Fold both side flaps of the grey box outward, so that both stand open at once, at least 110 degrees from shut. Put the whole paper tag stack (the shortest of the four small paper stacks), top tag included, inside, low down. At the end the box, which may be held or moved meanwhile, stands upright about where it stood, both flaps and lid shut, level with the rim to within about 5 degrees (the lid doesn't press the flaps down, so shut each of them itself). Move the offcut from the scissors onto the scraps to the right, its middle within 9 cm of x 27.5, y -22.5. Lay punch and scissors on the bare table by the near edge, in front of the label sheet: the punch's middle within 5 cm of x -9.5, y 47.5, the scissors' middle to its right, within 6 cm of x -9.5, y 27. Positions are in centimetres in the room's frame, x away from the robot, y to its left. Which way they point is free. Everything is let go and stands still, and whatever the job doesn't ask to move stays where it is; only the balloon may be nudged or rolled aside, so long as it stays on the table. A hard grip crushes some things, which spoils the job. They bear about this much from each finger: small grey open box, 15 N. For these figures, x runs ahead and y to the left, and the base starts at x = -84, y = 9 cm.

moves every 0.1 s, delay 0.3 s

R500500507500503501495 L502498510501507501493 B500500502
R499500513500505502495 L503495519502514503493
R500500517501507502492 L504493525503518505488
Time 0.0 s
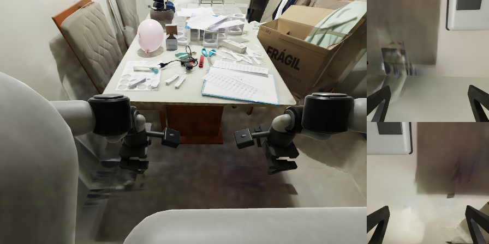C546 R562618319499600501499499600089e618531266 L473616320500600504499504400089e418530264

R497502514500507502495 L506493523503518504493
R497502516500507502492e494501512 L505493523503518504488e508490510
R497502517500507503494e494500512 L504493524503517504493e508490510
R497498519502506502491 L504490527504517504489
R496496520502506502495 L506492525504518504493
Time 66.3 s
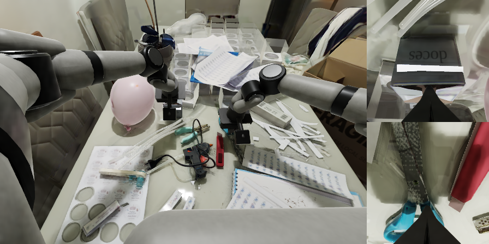C546 R541632359499599510400500493000e595554295 L488618386500590545400500500000e445533298

R503503508 L500476496
R504489510 L500459487497501501500
R503475509 L497446483497500501500
R501469506 L497461490
R499467509 L496484499
R501475505 L496500500
R499480502 L497500499
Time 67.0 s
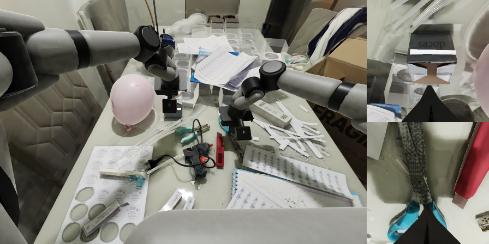C546 R542626361500600507400500494000e594551296 L489602380502591541400501501000e443527296

R499482502 L498499500
R499484502 L498499500
R499486502
R498488502
R498488502
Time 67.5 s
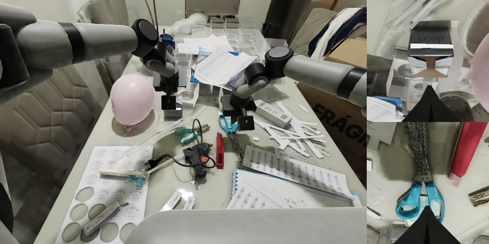C546 R543620362500600508400500495000e595547297 L489602380501591540400501501000e442525295

R498487502
R499487502
R499489502
R499492501
R498494501
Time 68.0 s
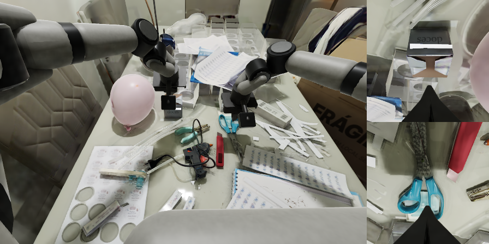C546 R542617362500600508400500495000e595545297 L489602380501591541400501501000e442525295

R498494501
R498494501
R498494501
R499495501
R500497501
hold
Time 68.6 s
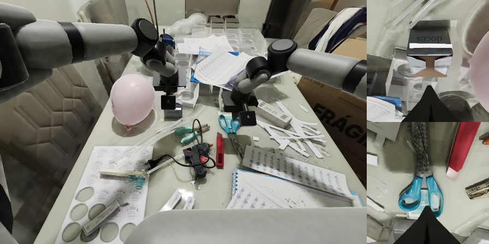C546 R542616362500600508400501494000e595544296 L489602380501591541400501501000e442525295

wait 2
R501509501501500500518
R502519501501500500518
R502526499500500501531
R501529497499501502520
R500526500499501502529
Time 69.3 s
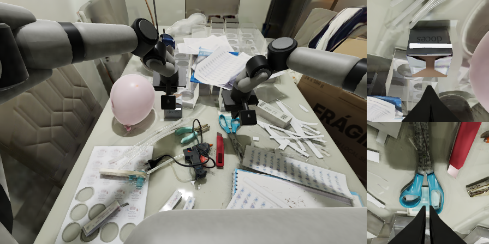C546 R544619362502599510400503493020e595546296 L489602380501591541400501501000e442525295

R499522501500501502519
R498518500500500502510
R496515500
R496512501
R495510501
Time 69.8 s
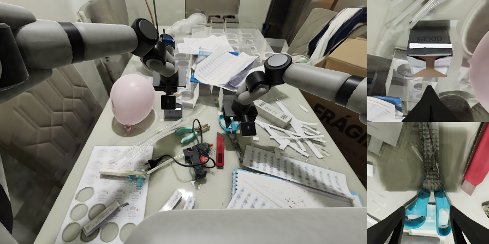C546 R546628362502600510400502493053e595551296 L489602380501591541400501501000e442525295

R496507500
R497507500
R497507501
R496509500
R496509500
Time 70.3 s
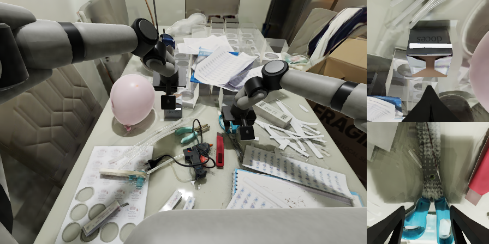C546 R545631362501600510400502493053e594553296 L489602380501591541400501501000e442525295

R496509499
R498508499
R499508498
R499508498499501500494
R499507498499501500494
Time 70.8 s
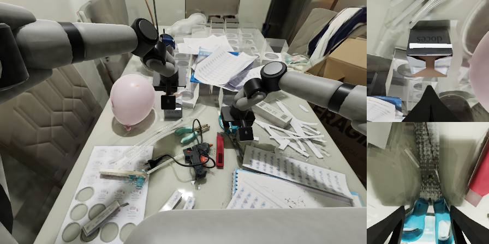C546 R545633362501599510400501493053e594554296 L489602380501591541400501501000e442525295

R499507498499501501489
R500507498499501500489
R501507498499501500489
R502507498499501500489
R502507498499501500489
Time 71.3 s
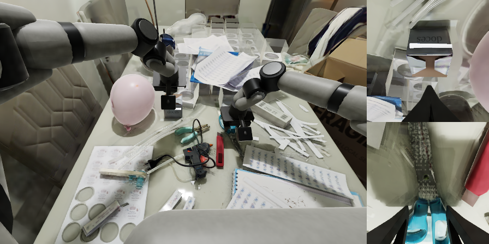C546 R544632362500599510400501493041e594554296 L489602380501591541400501501000e442525295

R502509496498501500489
R502509496498501500489
R502510496498501499489
R503510495498500499489
R503510495498500499489
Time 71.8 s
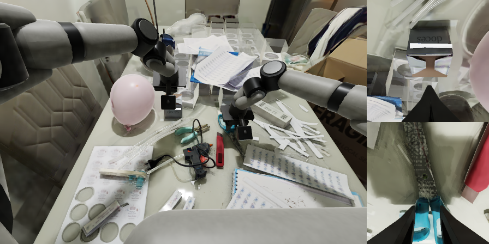C546 R544632363499599511400500493023e593554296 L489602380501591541400501501000e442525295

R503509496499501499492
R504509496499501499495
R505510495498501499495
R505510495
R505510495
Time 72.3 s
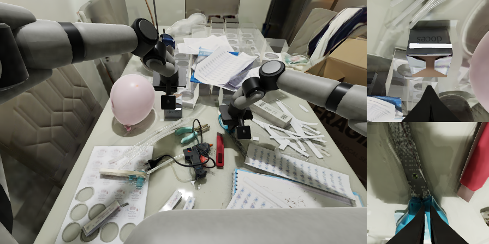C546 R543632363499599511400500493002e593554297 L489602380501591541400501501000e442525295

R505510495
R505510495
R505509495
R505510495
R505509495
R505510495
R505510495
R505510495
R505510495
R505509495
R503504497
R501499499
R501492500499500498505
R500486500500499499505
R500485499501497500520
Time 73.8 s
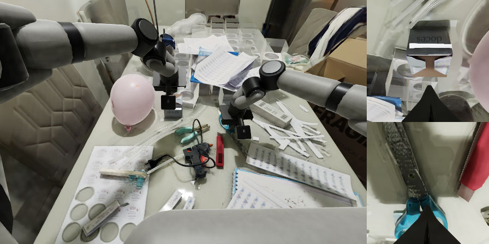C546 R544632363500600509400500494000e593553297 L489602380501591541400501501000e442525295

R503487498501495500520
R505492495500494500531
R504493495500494500520
R503491496500494501530
R503491496501494501521
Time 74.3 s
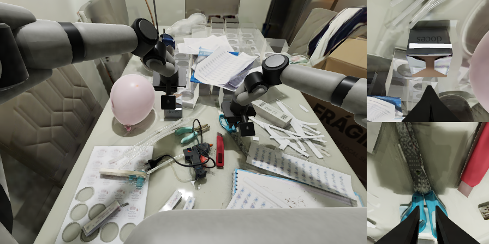C546 R545627361500600509401501489028e594551297 L489602380501591541400501501000e442525295

R502494498501497500512
R501496500
R499497501
R499499501
hold
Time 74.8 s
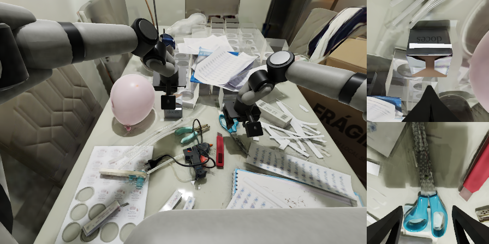C546 R546625360500600509402501482057e595549296 L489602380501591541400501501000e442525295

hold
R498507504498496500500
R497514506496493500500
R494513507497495501500
R491512502498497502500
R494512500498498501500
R497511501
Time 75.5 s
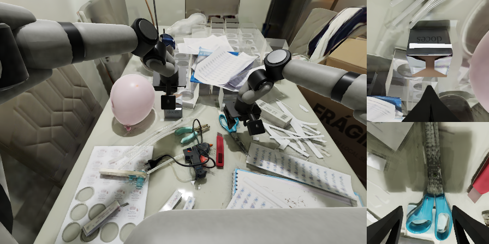C546 R547628362501600506403502476057e592551298 L489602380501591541400501501000e442525295

R496508500499499501500
R496507500
R497507500
R498508499e496499502
R497508499e496498502
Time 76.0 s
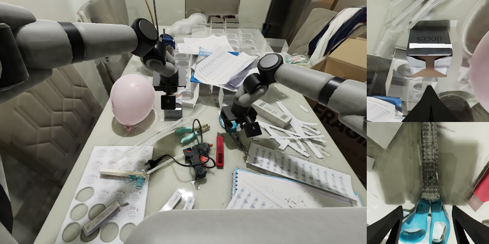C546 R546631362501600505404502474057e589554300 L489602380501591541400501501000e442525295

R499507500
R498502504
R497502502
R497501502
R498501502
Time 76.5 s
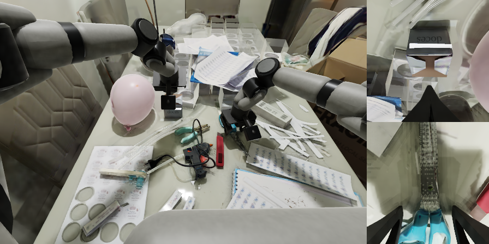C546 R546634361501600504404502473057e588554300 L489602380501591541400501501000e442525295

R498501501
R498501501
R498501502
R498501502
R498501501
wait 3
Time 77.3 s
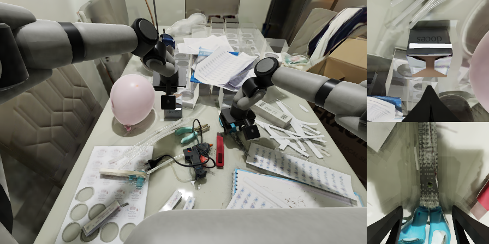C546 R545634362501600504404502473057e588554300 L489602380501591541400501501000e442525295

R500502499
R500504499
R501504499499500500495
R501503499499500500495
R501503499500500500491
R501503498500500500494
R501504498
R500503498
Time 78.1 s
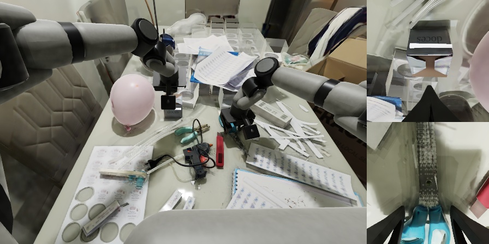C546 R545635363499600504403501474050e587555300 L489602380501591541400501501000e442525295

R500503498
R501503497
R501503498499500499495
R500503498499500500495
R501503498500500499492
R501503498500500500495
R501503498500500500495
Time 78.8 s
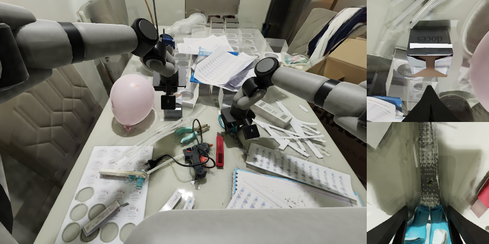C546 R545635363499600504403501474045e587555300 L489602380501591541400501501000e442525295

R500503497499500500506
R500503497
R501503498
R501503498
R501503498
R501503498
R501503498
R501503498
R501503498
R501503498
R501503498
R501503498
R501503498
R501502498
R501503498
R501503498
R501503498
R501503498
R501503498
R501503498
R501503498
R501503498
R501503498
R501503498
R501503498
R501503498
R501503498
R500500498499500500514
R500498497499500500505
R502499496
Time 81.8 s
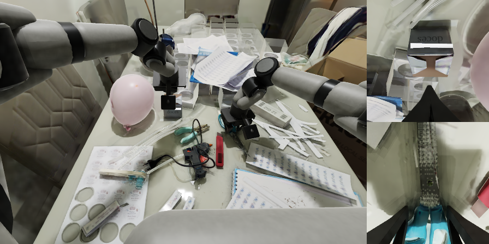C546 R545635363499600505403501474045e588555300 L489602380501591541400501501000e442525295

R503499495
R504500494
R504500494
R504500496500499498495
R504500498500499498495
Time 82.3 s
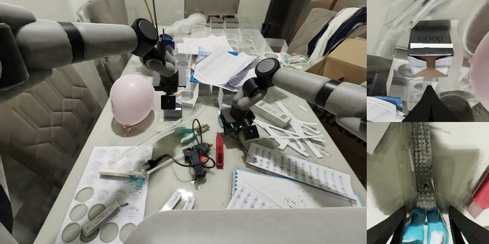C546 R545634361498600504403499474050e588555300 L489602380501591541400501501000e442525295

R503500499500499498495
R502500499
R502500499
hold
hold
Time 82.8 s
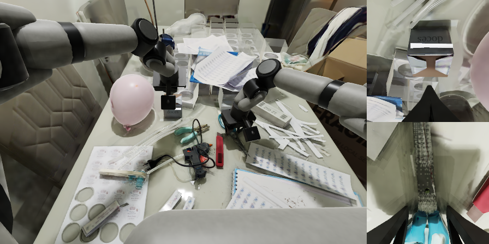C546 R545635361499600504403500474043e589554299 L489602380501591541400501501000e442525295

hold
R501500500500500499495
R501500500500500499495
R500499500500500500494
hold
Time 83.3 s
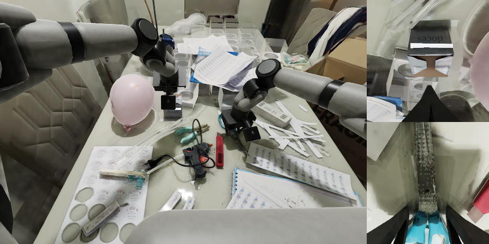C546 R545635360500600504403501474040e589554299 L489602380501591541400501501000e442525295

hold
hold
hold
hold
R500500501500500500495
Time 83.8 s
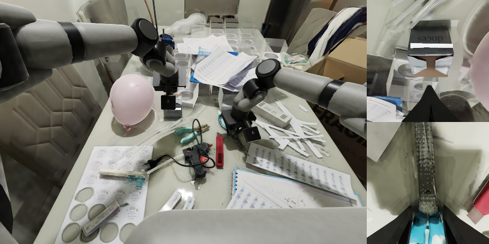C546 R545635360500600504404501474035e589554299 L489602380501591541400501501000e442525295

R500500501501500500495
R500500501501500500494
R500500500500500500495
R500500501500500500495
R500500501500500500505
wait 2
